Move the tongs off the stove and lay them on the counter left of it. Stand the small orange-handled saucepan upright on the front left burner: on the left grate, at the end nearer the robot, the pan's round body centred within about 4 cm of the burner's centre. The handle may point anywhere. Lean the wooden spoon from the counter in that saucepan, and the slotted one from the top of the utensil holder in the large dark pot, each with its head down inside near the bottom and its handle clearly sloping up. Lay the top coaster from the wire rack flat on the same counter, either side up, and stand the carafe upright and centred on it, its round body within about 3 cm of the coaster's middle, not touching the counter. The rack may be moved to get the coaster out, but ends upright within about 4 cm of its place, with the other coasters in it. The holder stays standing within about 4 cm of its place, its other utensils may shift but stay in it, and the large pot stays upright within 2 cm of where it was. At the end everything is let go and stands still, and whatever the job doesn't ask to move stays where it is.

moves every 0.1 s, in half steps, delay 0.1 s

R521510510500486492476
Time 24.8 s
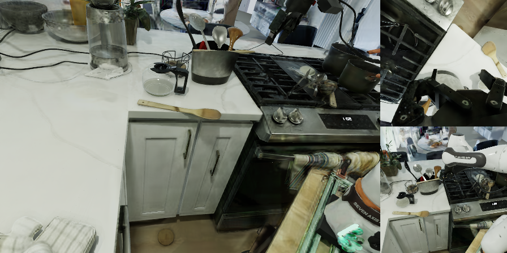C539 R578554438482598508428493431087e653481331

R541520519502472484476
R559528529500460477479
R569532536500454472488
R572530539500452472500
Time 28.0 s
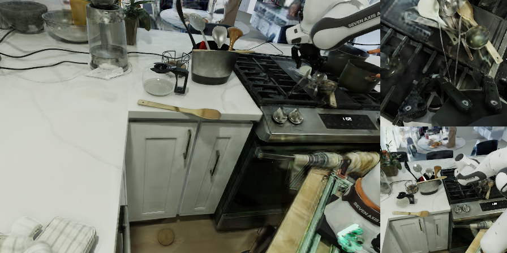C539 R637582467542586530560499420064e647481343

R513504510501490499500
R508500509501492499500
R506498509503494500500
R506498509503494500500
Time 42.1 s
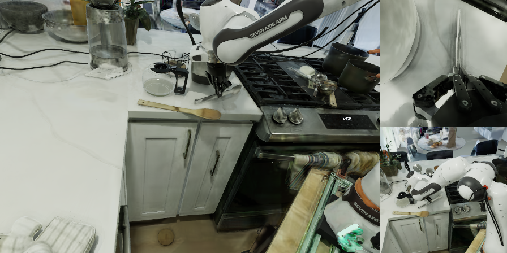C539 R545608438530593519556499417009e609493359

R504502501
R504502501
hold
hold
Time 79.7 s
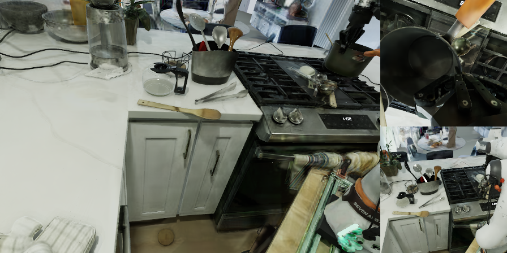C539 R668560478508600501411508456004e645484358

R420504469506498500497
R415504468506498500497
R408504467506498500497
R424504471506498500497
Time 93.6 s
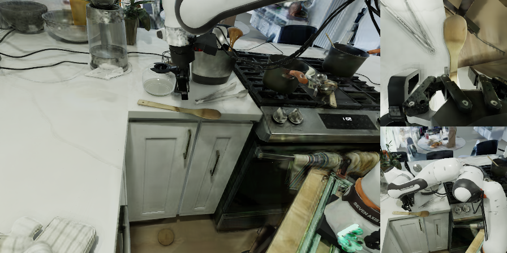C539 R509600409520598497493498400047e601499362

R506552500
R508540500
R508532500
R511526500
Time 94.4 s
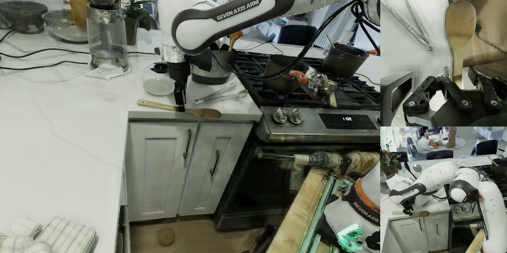C539 R508609409520598497494498400047e598502364

R513518499501506499500
R510512499503506497500
R510508499504506499500
R510504499503506500500
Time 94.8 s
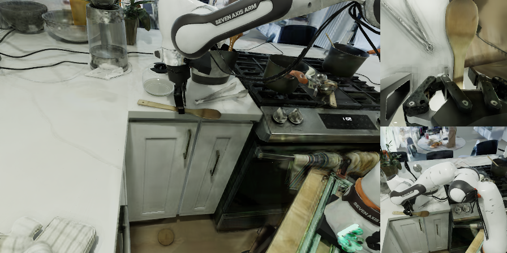C539 R509611409521598496494498400047e598503365

R510502499
R511502497
R511502497
R511500497501502499460
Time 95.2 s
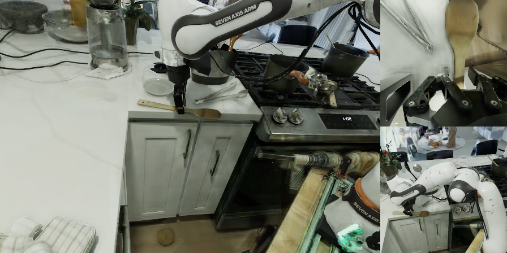C539 R509611409520598497492498400047e598503365

R511500497501502499460
R511502494501502499460
R510504490500500500467
R507504490499500499477
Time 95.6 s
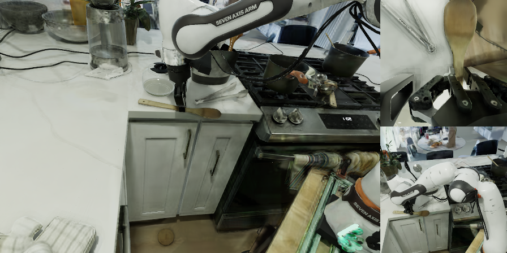C539 R509610410520598498492499400022e598502364

R507504490499500499479
R507504493499500499479
R506504494499500499479
R504504496
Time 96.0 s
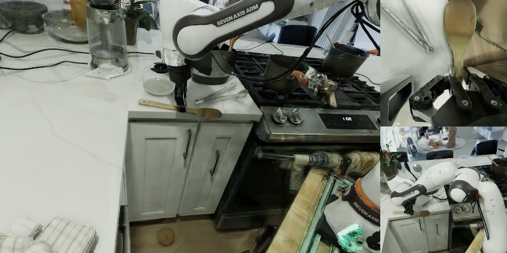C539 R509610409520598498492499400022e598502364

R504504496
R503504497
R503504497
R503504497
R503504497
R503504497
R503504497
R503504497
R503504497
R503504497
R503504497
R504458493
R506412489
R521370487499500501490
R534336489499500504490
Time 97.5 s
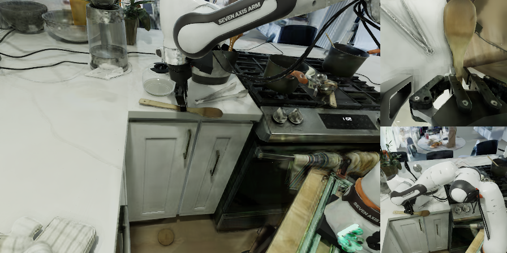C539 R510605409521598499492500400022e601499362

R554328495497500511490
R574336498497498514490
R593350504496496516490
R606360505493494515490
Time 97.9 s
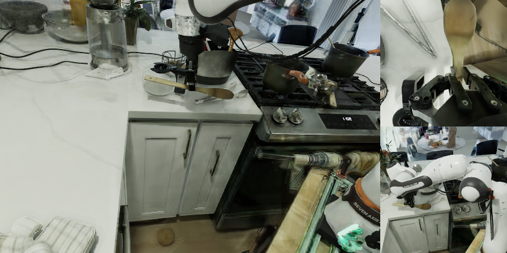C539 R517582410515599501491502400022e612491355

R613370512494494517490
R614376520496492518490
R606400528494492517490
R594422531494492517490
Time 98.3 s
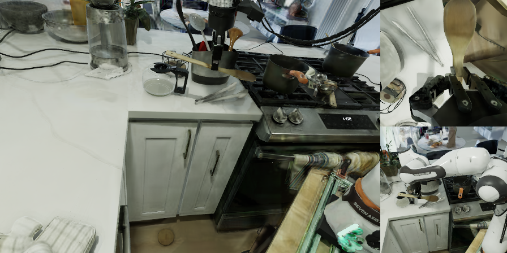C539 R533565415507600501491502400022e625484346

R583438533494492514490
R555458522494492511490
R546468530496490513490
R546472539496490513490
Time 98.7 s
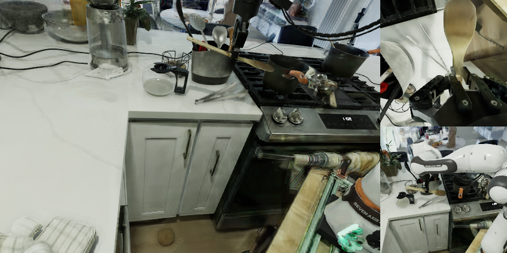C539 R545560420503600500491500400022e634482342

R552472553498490516490
R538474544498492513490
R538476547500492514490
R538478553500492514490
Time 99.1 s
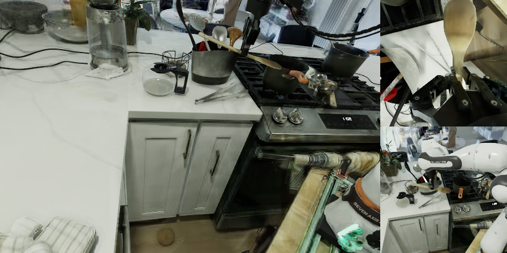C539 R554559427499600499492499400022e637481341

R545480563500492517490
R532480550500492514490
R535478553500492514490
R536478557501492516490
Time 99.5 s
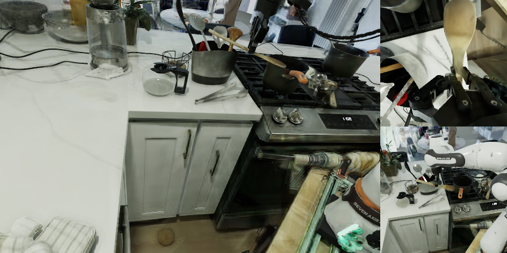C539 R562559436495600499492499400022e638481341

R542478565501490516490
R532478553501492516490
R533480557501492516490
R535480561501492516490
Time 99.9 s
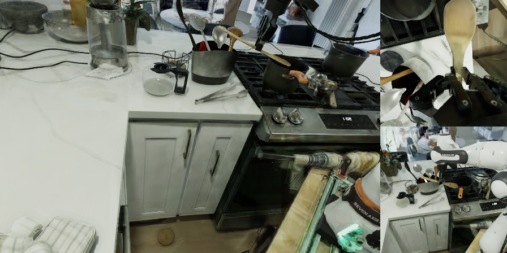C539 R570559443490600499493498400022e640481342

R542480571501490516490
R529482561501492513490
R529482567501492513490
R528482574503490514490
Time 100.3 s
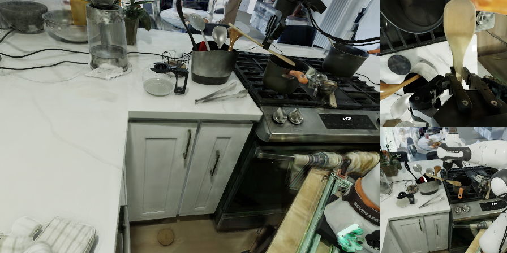C539 R578559450486599499493498400022e641481344

R530480582503490514490
R523480575503492511490
R519478571503492511490
R512478564503490509490
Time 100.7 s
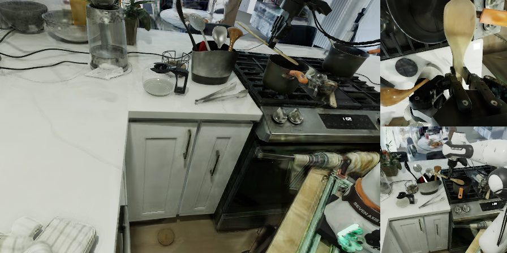C539 R585559458482598499494498400022e640482346

R509478561503490509490
R506478555503492509490
R504478550503492509490
R501478544503492509490
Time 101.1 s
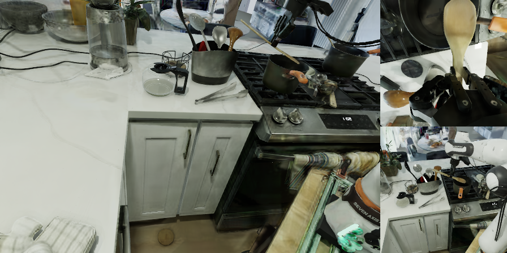C539 R589559463480598500494498400022e640482349

R498476541501490507490
R497476540501490507490
R497476540501492507490
R498478538501492507490
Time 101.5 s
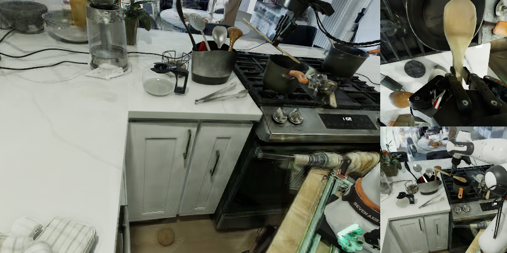C539 R591559466478598500494499400022e639483350

R495478532500492506490
R493478527500490506490
R488478523500490506490
R486476520500490506490
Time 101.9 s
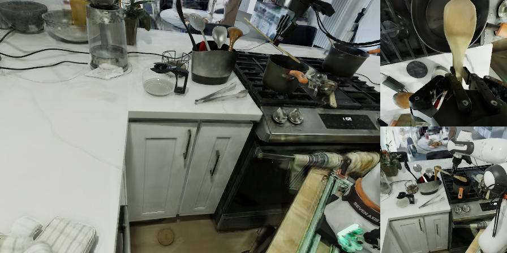C539 R592559467478597500494499400022e639483352

R487476518500492506490
R487476518500492506490
R490478518500492503490
R491480514
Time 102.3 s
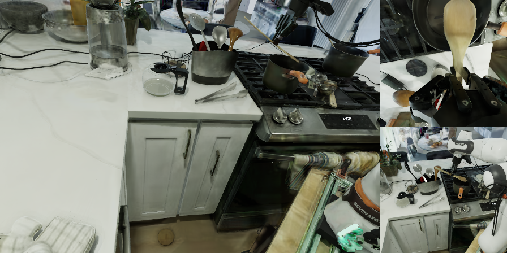C539 R591558469476597499497498400022e638483353

R493484510
R494490506
R497496500
hold
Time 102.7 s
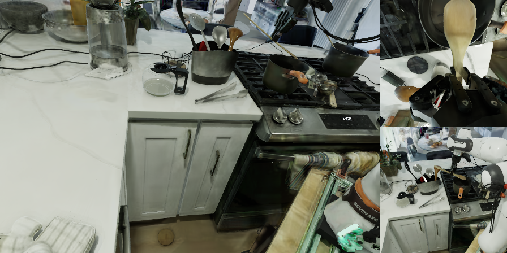C539 R590556470476597499499499400022e637484354

hold
hold
hold
hold
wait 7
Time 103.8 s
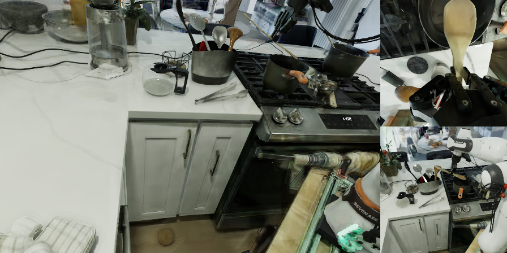C539 R590557470476597499499498400022e637484354

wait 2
R514516500501502513490
R528534503501502527490
R542552506502502540490
R554562509504504544490
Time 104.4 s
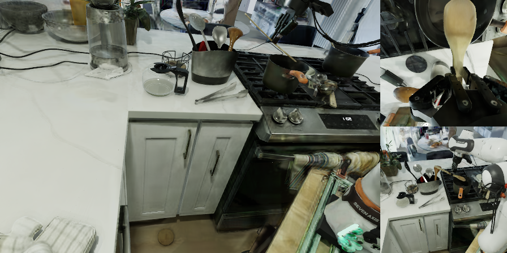C539 R592560470466594498498497400022e639484354

R551564509505504540490
R542560506504502533490
R523542503504500521490
R513538507506500511490
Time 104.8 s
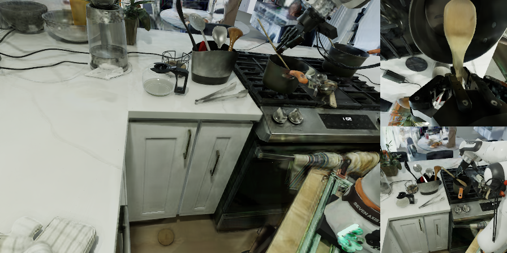C539 R600570469448586498497496400022e641483354

R508536511506500506490
R507536513
R508528514
R508528517
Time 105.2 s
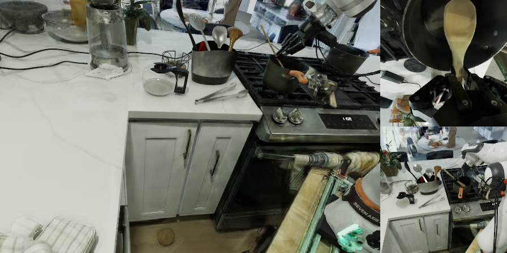C539 R601573468447585498497496400022e641483354

R510526518
R510526518
R510528518
R510528518
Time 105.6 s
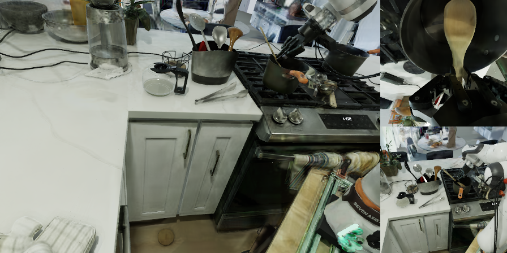C539 R602576468447585498497497400022e641484355

R510528521
R508524520
R507518521
R505512520
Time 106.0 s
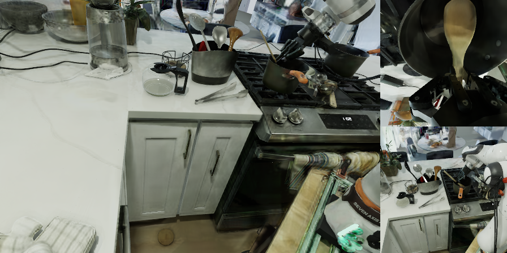C539 R603578468447585498497496400022e641484355

R505510520
R504508518
R504508518
R503508517
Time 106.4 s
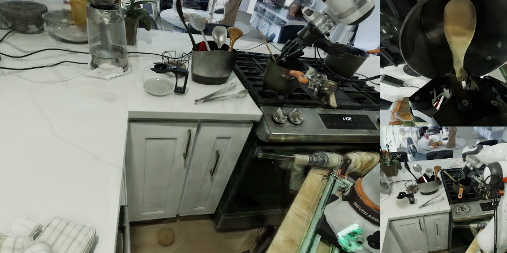C539 R603579469447585499497497400022e641484356

R501506513501500499514
R498502510501500499514
R497498508501500499514
R496496504501500499506
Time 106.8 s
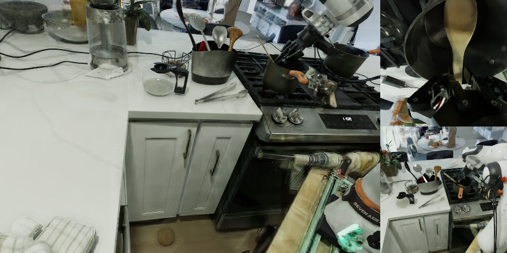C539 R603580470447585500497499400036e641484357

R496496501
hold
hold
hold
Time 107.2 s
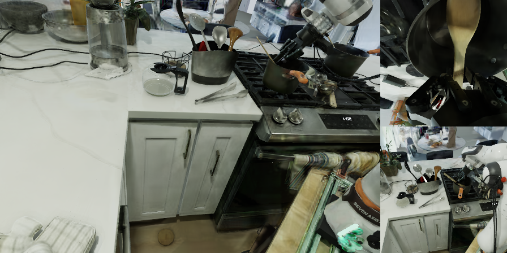C539 R603579471447585501497499400036e640484357

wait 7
R506456497
R510410499
R490382476499500499526
R468370447497500500526
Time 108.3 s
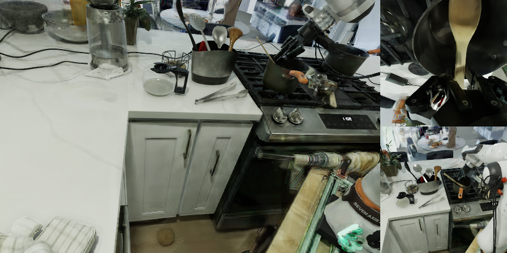C539 R602570472448585502496500400044e642483353

R448400422497500500523
R437436410496498499514
R433468403496498499505
R456492423
